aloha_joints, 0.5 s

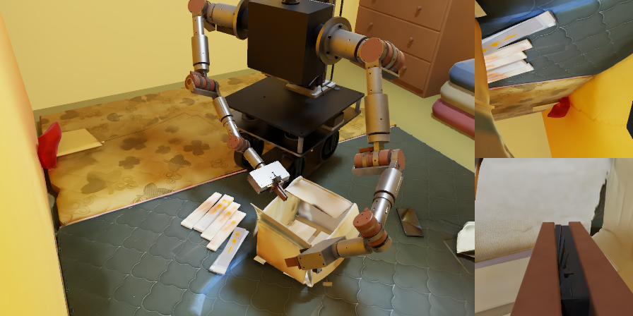R joints -53 115 21 -25 -14 -13 41, 315 283 220, 23 92 -30, 97 -24 0, 0. L joints -117 -58 84 -47 -77 87 -62, 563 511 258, 15 -75 -64, 96 -4 27, 72. Camera 1320 938 1210, -62 -55 -56, -66 75 0
[-2.042, -1.012, 1.471, -0.829, -1.349, 1.511, -1.085, 1.00, -0.919, 2.003, 0.364, -0.435, -0.241, -0.225, 0.709, 0.00]

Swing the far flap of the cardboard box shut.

[-1.951, -1.000, 1.443, -1.002, -1.361, 1.565, -1.156, 1.00, -0.915, 1.997, 0.337, -0.461, -0.230, -0.183, 0.729, 0.00]
